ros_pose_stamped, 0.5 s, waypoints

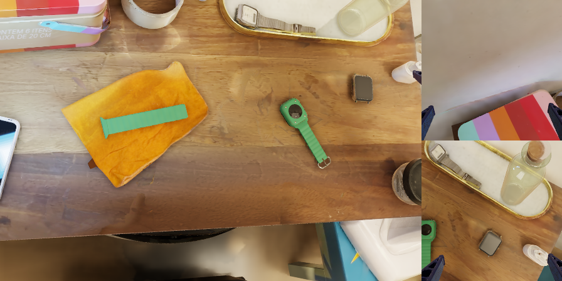R 335 -251 188, 48 24 -84, 51 -86 4, 93. L 439 313 322, 79 -23 -57, -28 -96 0, 103. Camera 141 211 699, 16 -27 -95, -5 -96 27
right_pose: {position: {x: 0.3352, y: -0.2511, z: 0.1879}, orientation: {x: -0.924, y: -0.260, z: -0.276, w: 0.054}}
right_gripper: {position: 0.0930}
left_pose: {position: {x: 0.4393, y: 0.3128, z: 0.3224}, orientation: {x: 0.879, y: -0.123, z: 0.457, w: 0.066}}
left_gripper: {position: 0.1034}

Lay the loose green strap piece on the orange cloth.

right_pose: {position: {x: 0.3191, y: -0.1286, z: 0.1474}, orientation: {x: -0.849, y: -0.475, z: -0.218, w: 0.082}}
right_gripper: {position: 0.0715}
